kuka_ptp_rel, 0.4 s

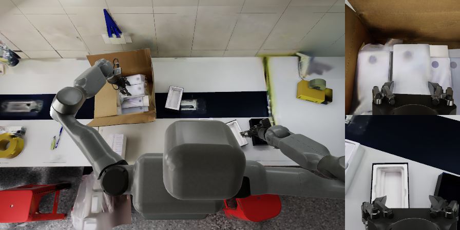R joints -47 -24 -33 120 86 -18 -3, 291 -445 121, 32 11 -94, 34 -94 0, 88. L joints 142 50 -73 -61 -52 4 53, 572 295 125, 4 -34 -94, -99 -13 0, 72. Camera -14 20 1291, 33 0 -94, -1 -100 0

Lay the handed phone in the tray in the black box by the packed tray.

R: GRIP(89.4)
L: PTP_REL {A1 -9.58, A2 -1.31, A3 0.36, A4 -4.50, A5 1.25, A6 2.29, A7 8.09}
L: GRIP(59.9)
